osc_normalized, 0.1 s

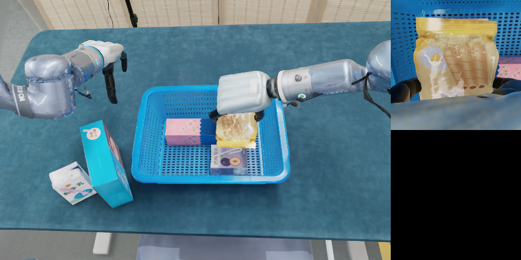R 396 -21 143, -1 1 -100, -2 100 1, 70, tips -10 86 127, -21 144 141, -24 80 87, -36 83 68, -53 81 63. L 473 262 166, -10 -17 -98, 99 2 -10, 99, tips 5 67 138, 17 156 141, 23 75 89, 35 81 71, 51 82 61. Camera 3 -1 712, 53 10 -84, 8 -99 -7

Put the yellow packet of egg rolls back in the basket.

[0.008, 0.030, -0.062, -0.004, 0.005, -0.004, 0.52, 0.000, 0.000, 0.000, 0.000, 0.000, 0.000, 0.000, 0.000, 0.000, 0.000, 0.000, 0.000, 0.000, 0.000, 0.000, 0.009, 0.023, 0.003, 0.000, 0.000, 0.000, -1.00, 0.000, 0.000, 0.000, 0.000, 0.000, 0.000, 0.000, 0.000, 0.000, 0.000, 0.000, 0.000, 0.000, 0.000, 0.000]
